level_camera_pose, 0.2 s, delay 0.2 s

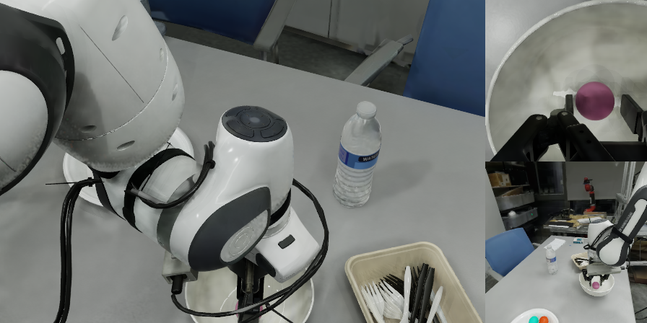R 11 798 509, -1 100 0, 7 0 100, 52. Camera 835, 0 71 71, 100 0 0
R503699377499600500507500600052

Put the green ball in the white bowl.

R503697377500600500506500600052
